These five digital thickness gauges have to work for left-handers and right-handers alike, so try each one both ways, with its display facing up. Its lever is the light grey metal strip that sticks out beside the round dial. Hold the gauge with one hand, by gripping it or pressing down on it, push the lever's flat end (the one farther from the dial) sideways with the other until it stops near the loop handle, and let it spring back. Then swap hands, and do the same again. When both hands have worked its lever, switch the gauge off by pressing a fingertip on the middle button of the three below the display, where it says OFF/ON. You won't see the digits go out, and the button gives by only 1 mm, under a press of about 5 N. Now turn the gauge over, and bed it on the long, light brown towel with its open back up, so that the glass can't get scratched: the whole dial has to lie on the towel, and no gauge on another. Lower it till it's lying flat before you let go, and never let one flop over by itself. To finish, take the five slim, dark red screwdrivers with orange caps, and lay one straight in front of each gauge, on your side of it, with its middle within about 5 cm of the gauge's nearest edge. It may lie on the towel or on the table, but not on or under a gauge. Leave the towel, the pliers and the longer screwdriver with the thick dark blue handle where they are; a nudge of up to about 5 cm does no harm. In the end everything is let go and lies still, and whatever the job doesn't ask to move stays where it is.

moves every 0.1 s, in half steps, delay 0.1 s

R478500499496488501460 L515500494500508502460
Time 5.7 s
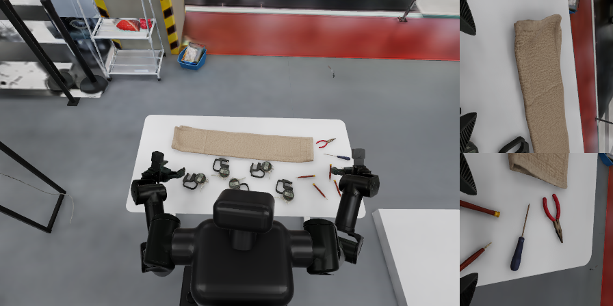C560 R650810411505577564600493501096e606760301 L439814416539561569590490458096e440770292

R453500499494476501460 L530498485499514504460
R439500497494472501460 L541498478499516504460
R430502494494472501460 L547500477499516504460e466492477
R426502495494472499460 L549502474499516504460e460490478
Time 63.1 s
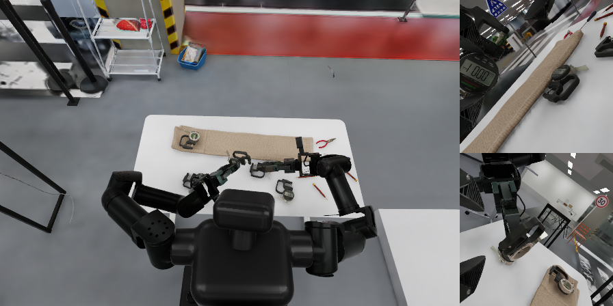C560 R535776392403524506523577560067e618747313 L513785403558534574433572519056e406723338

R495488507489504510522 L521478505534522509490
R495488507489504510511 L521478505534522509490
R497488507489506510500e484514502 L523478505533524507490
R497488507490506512500e484514500 L521478507534522509490
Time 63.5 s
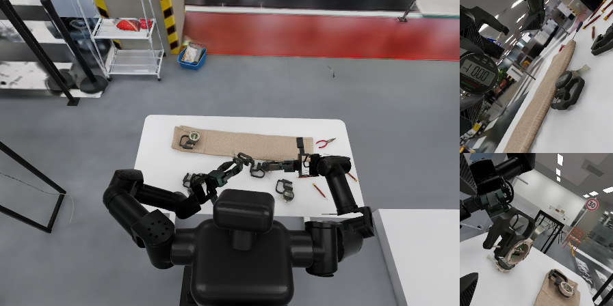C560 R534773392402518507519583552096e616748314 L517781403569521570434560546056e407723340

R495490505488504512500 L521478505534522509490
R496494503489504510500 L521478505531522507490e507502505
R497490505491504507500 L515482506527518506490e505504503
R496494503493502507500 L511482506521512505490
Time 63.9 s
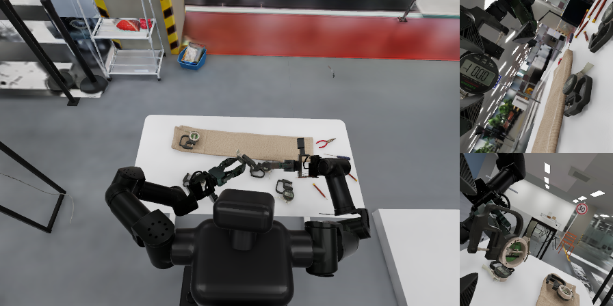C560 R534771393401512509514588545096e614750314 L521779403578511561440543568056e409723341

R497494505493502507500 L513482506521512505490
R497494505493504507500 L517478506523516505490
R497492505493504507500 L513480506523516505490
R496496503493502505500e506494501 L509482507519510503490
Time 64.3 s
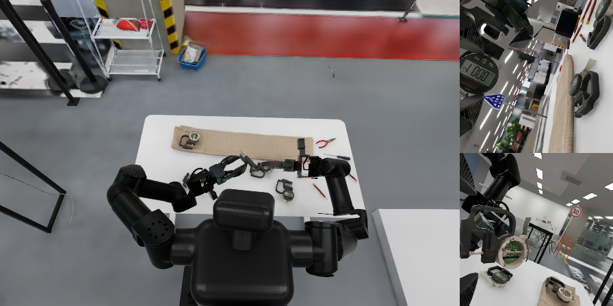C560 R533770393401507510511591540096e613751314 L523777403584507554447530579056e410723342

Re510490502 L507488505514508502490
R502504502 L505490503508504499490
L503490504
L504490501
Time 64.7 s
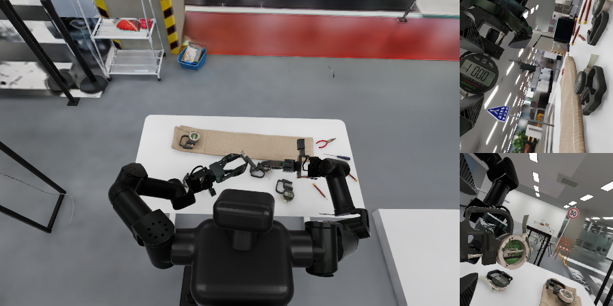C560 R533769393401506511509592538096e614750314 L524776403586504551450523583056e411723343

L505490503
L505490503
L503490504
L500494502
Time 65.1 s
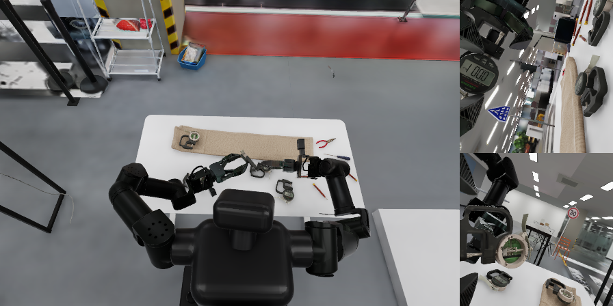C560 R533769393401506511510592538096e614750315 L524776403586503551450523583056e411723343

L500496502
hold
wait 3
R490500502
R481500505
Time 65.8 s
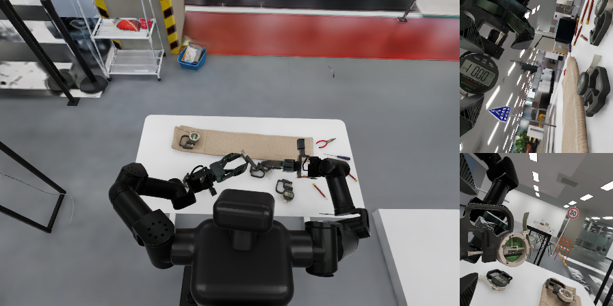C560 R533770393401506511510592538096e613750315 L525775403586503551450523584056e411723343

R464498505
R455498507
R460498502
R470498501
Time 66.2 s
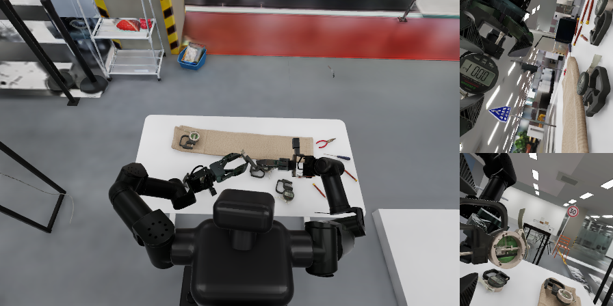C560 R527770395401507511511592538096e610752316 L525775403586503551450523584056e411723343

R484498500500500502460
R492496499500500502460
R496498499500500500460e508496499
R497500496500500500460e508496499
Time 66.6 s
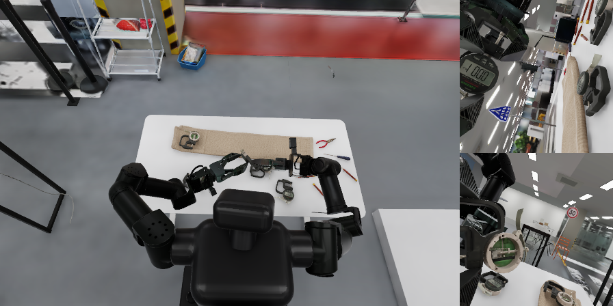C560 R524770395401506512510592538085e609753317 L524775404586503551450523583056e411723343

R497502496500498500460
R497500496500498500460
L500500500500500500514
L500500500500500500513
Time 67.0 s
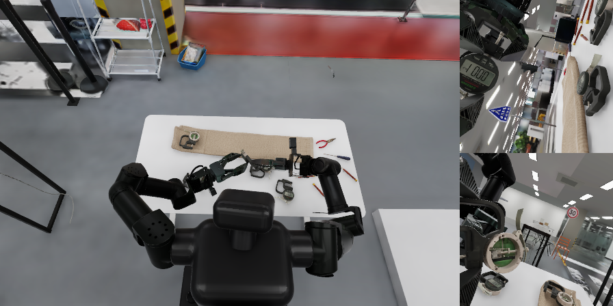C560 R524770395401506511510592538085e609752317 L524775404586503551450523583056e411723343

L500500500500500500511
L500502498500500500505
R500496500 L500504498
L500504498
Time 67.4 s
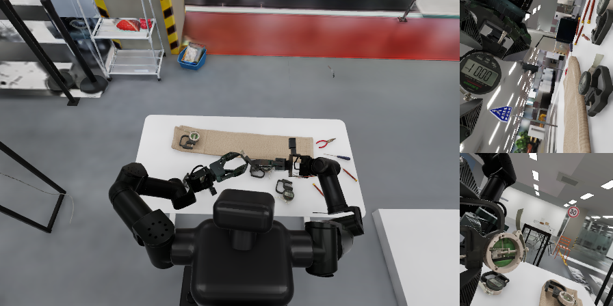C560 R524770395401506511510592538085e609752317 L525774404586502551450523584068e411723343

L500504498
hold
R503500504502502498490 L480506489
R505502505501504496490 L462508475
R525516518506508483490 L457516470490496498500
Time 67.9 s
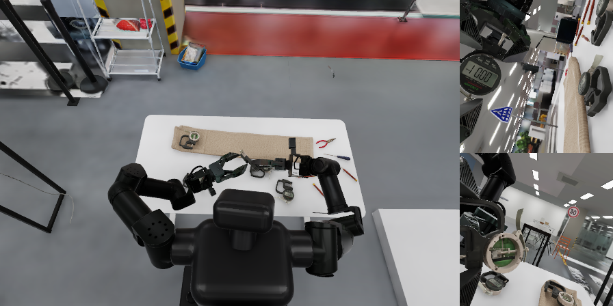C560 R524770395401507512511592538085e610752317 L522775402586502551450523584068e410723342

R545532532509512468490 L465518469479494493500
R555536540511514466490 L493518481472492490500
R555532542511512468490 L517518493470490490500
R539522532507510477490 L523510494478494491500
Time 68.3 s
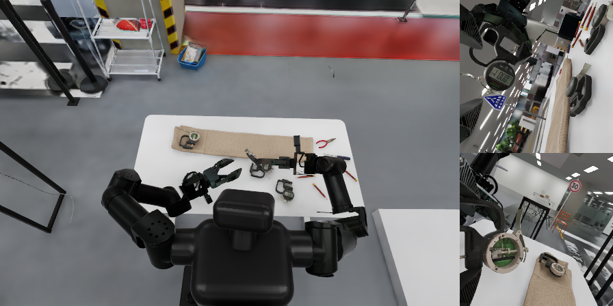C560 R532777401405526520532585542085e613750316 L518778398583506555447537576068e406723339

R539520532507510479490 L526510496478492491500
R546530536510510474490 L528516500470490490500
R541524532509510476490 L526510496476494491500
R539524530507508477490 L524508496478494491500
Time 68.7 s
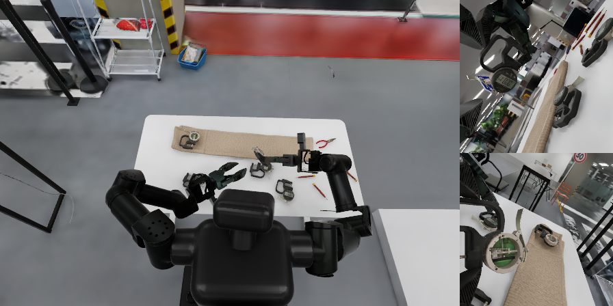C560 R540783408413540529549575543085e615748316 L523781398580511558446553565068e409725340

R548530537508510472490e513486504 L528516498472490490500
R542524534509510476490 L526510496478492491500
R539524530509510476490 L526510496478492491460e510518497
R546532536508510472490 L526516500472490490460
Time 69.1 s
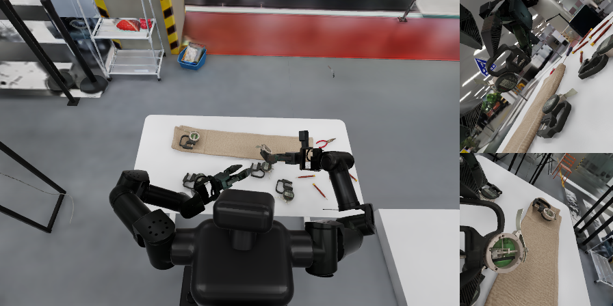C560 R548788414423553536564563543085e617746317 L527784398578516561446566551064e411728341

R541524528507508479490 L526508496478494489460
R541522532509510476490 L524508498478494491460
R550532539510512470490 L528516498472490490471
R537526529507508479490 L526508496478492491484
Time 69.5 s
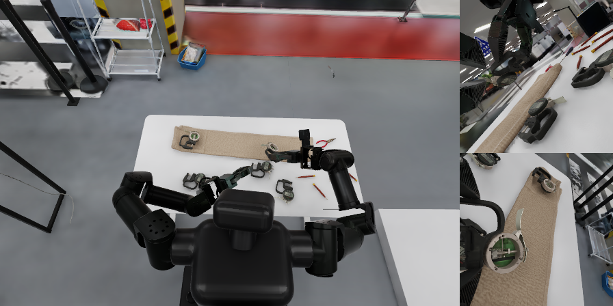C560 R557795420437564545578548541085e617746317 L532787398575522562448578535009e414731341

R535522531507508479490 L526510496478492491500
R548530539508512472490 L526514500472490490500
R537522531507508479490 L526508498478494491500
R535526529507508479490 L524508498478494491500
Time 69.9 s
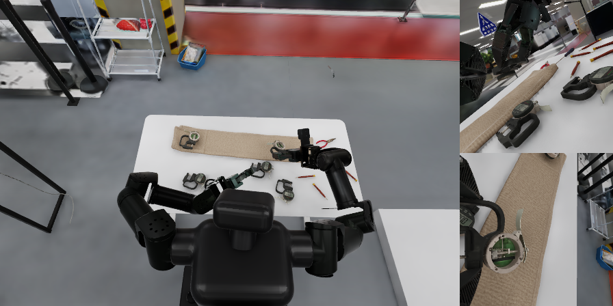C560 R566801427452571552587532538085e616746318 L537789398573528563451586518000e417734342

R546532539510512470490 L526514500472490488500
R537526531507510477490 L526510498478492491500
R533524529507508479490 L526510496478492491500
R548530539510510472490 L526514498472490490500
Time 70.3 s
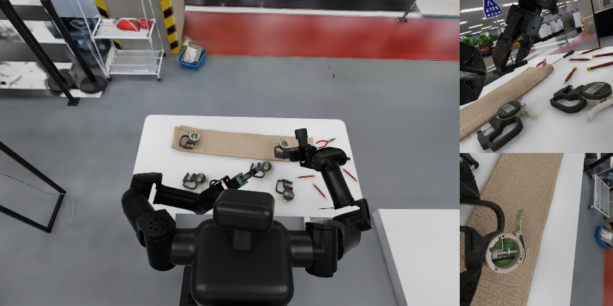C560 R574806433468575558593514533085e614747320 L542792398571534562457590500000e421737342

R537524531507508479490 L522508501478492491500
R528534524507510479490 L527510502476492489500
R535546529510512472490e466524505 L530520499468488489500
R516556514504506483490 L536516501466488487500
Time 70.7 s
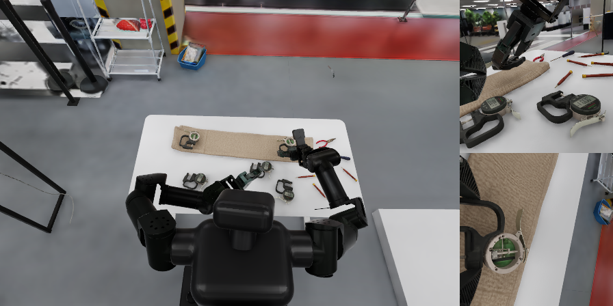C560 R582812439486575565596495526085e611748321 L547795398569541559464591480000e425740342

R498554500 L536516501463488485500
R502534500 L535516503464486487500e530534485
R504522499 L535516501466486487500e534534485
R504508501 L536518501465486485500
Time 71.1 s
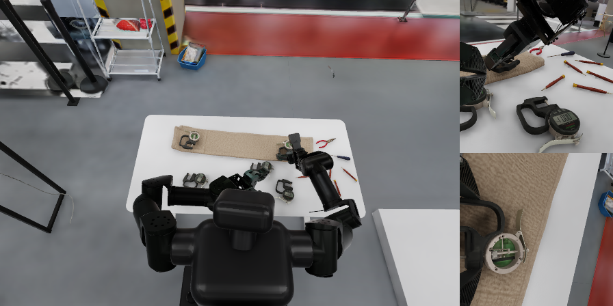C560 R583821440490575565596491525085e608751321 L555799398568550554475585453000e432746341

R504504501 L535520503463486485500
R504504499 L536518501463488485500
R504504499 L535518501466488487500
R504502499 L535518503466486487500
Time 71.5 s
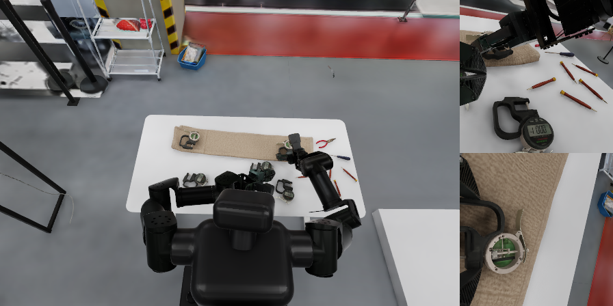C560 R583821440490575565597491525085e607751321 L562803397569556546488571431000e439751339

R504502499 L535518503464486487500
R504502499 L533520503464486487500
R504502499 L529516504468488489500
L518512501479492493500
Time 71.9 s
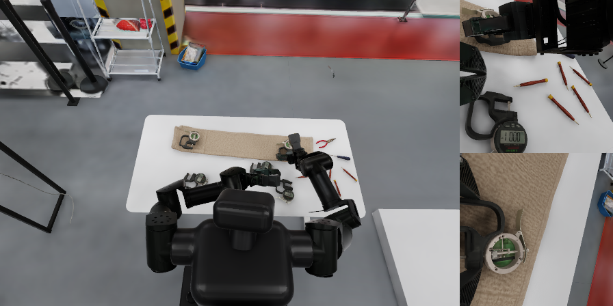C560 R583822440490575565596491525085e607751321 L569807397571560538501552415000e447754338

L516508502483492493500
L516510500483494493500
L514510500485494494500
L512508502487494496500
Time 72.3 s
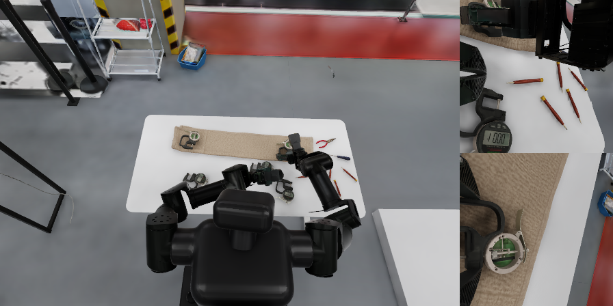C560 R583822440490575565597491525085e607751321 L573808398572561533508540409000e452755336

L512508498487496496500
L510508498483494494500
L510508500481492493500
L508506501485494494500e508492511
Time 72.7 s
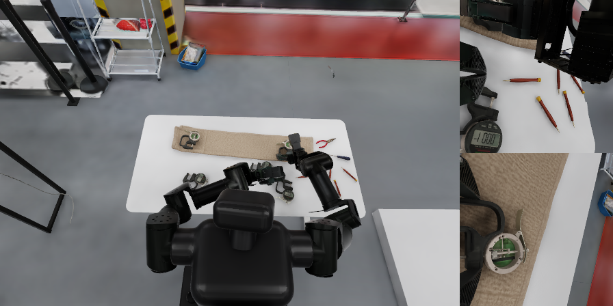C560 R583822440491575565597491525085e607751321 L576810397573562530513530406000e456756336

L502504500494498499500e500490512
L499500504
hold
hold
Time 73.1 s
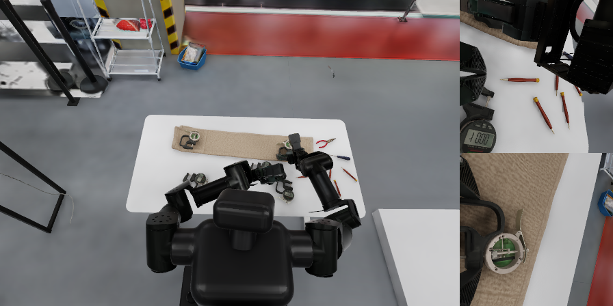C560 R583822440491575565597491524085e607751321 L576810397573562528515526405000e457755337

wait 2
R500500500500500500514
R500500500500500500510
R500500500500500500508
R496498503
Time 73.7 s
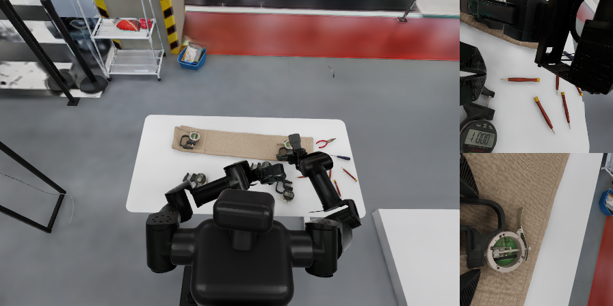C560 R584822440491575565597490524091e607751321 L576810397573562528515526405000e457755337

R496498503
R496498503
R496498501
hold
R498472500
R500448498
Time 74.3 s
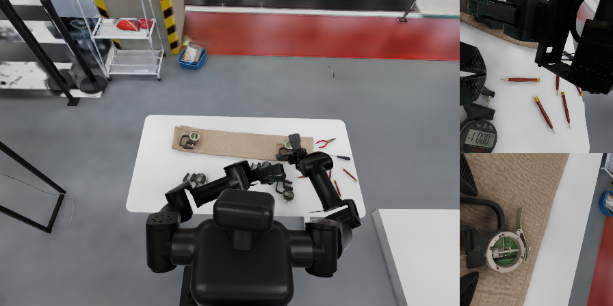C560 R583821440491576565597491524094e608751321 L576810397573562528515526405000e457755337

R504432485504494497500
R503432469504490497500
R506442457502488498500
R505460469502492498500 Le494490513
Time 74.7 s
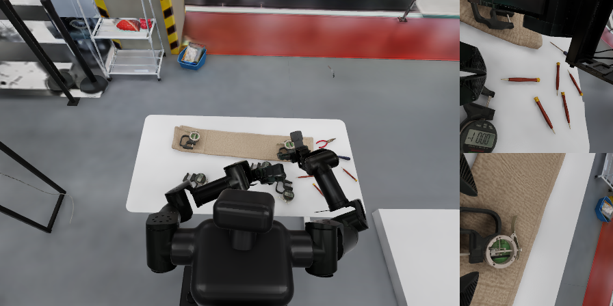C560 R582809435488575565595490529094e613749318 L576810397573562528515526405000e457755337

R504474459501492496500 Le492488515
R495480438501488496500 L497500505
R497480430501486496500
R503490455500490498500
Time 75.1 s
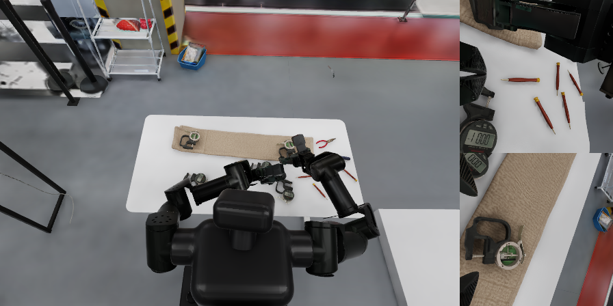C560 R581803426484574565592488537094e620746311 L576810398573562528515526405000e456754339

R501490455500490498460
R497482440501488496460e527488449
R495480428501486496460e531482441
R499490454500492498460 Le494488513
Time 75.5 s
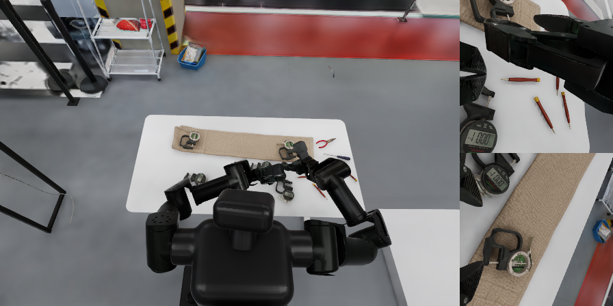C560 R580799415479574564589486544066e626743302 L576810397573562528515526404000e456753339

R499494454500490498460 L500500498e492488513
R493490438502486498460
R493490424501484494465
R496496450499490496479
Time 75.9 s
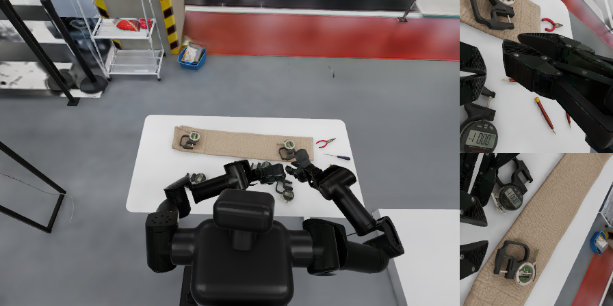C560 R579797404475573563584485551015e631738294 L576811398573562528515526405000e455752340

R491502453499488496492
R483506440501482496500
R479510428501480496500
R477524431501480494500e514466457 Le496490511
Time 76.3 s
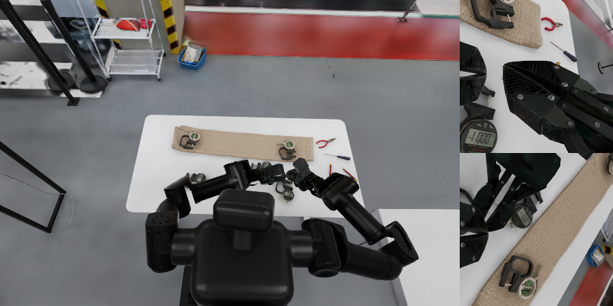C560 R576796394470573561578482560000e636730286 L576810397573562528515526404000e455752341

R472536433501478494500e509478468 Le496488511
R469536442499480496500
R472536446499480496500
R470534450499480496500
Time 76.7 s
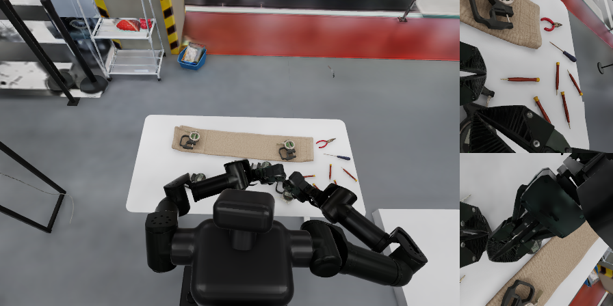C560 R570801383464573558568478570000e638725280 L576810397573562528515526405000e455751342

R472536452497484496500
R479524467500488498500
R484518472500488498500
R488516475500488498500
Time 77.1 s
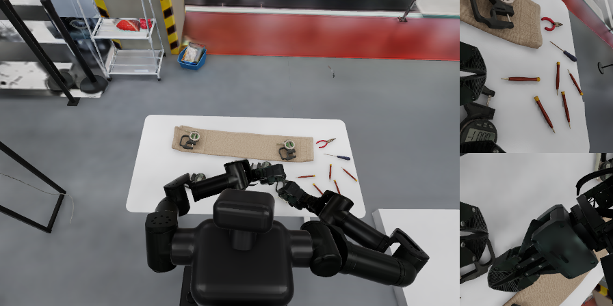C560 R565806375459573554560476577000e639723279 L576810397573562528515526404000e455751342

R490516477500490498500 Le496490511
R493516481500494498500 Le496488511
R494514485500494498500
R494512487500494498500
